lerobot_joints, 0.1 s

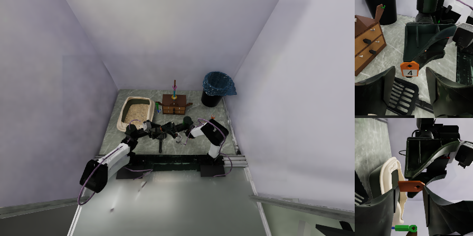R joints 43 104 35 70 -68 -89, 196 71 177, -35 94 0, 1 1 100, 46. L joints -22 48 10 38 47 1, 194 89 183, 35 -94 1, -94 -35 1, 57. Camera -164 2 957, 50 -5 -86, -2 -100 4
{"right_j1.pos": 42.7, "right_j2.pos": 103.8, "right_j3.pos": 34.8, "right_j4.pos": 69.9, "right_j5.pos": -67.8, "right_j6.pos": -88.7, "right_grip.pos": 54, "left_j1.pos": -21.9, "left_j2.pos": 48.5, "left_j3.pos": 9.6, "left_j4.pos": 38.3, "left_j5.pos": 47.4, "left_j6.pos": 0.7, "left_grip.pos": 66}

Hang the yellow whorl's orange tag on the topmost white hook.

{"right_j1.pos": 42.7, "right_j2.pos": 103.8, "right_j3.pos": 34.8, "right_j4.pos": 69.9, "right_j5.pos": -67.8, "right_j6.pos": -88.7, "right_grip.pos": 40, "left_j1.pos": -21.9, "left_j2.pos": 48.4, "left_j3.pos": 9.6, "left_j4.pos": 38.3, "left_j5.pos": 47.3, "left_j6.pos": 0.7, "left_grip.pos": 62}
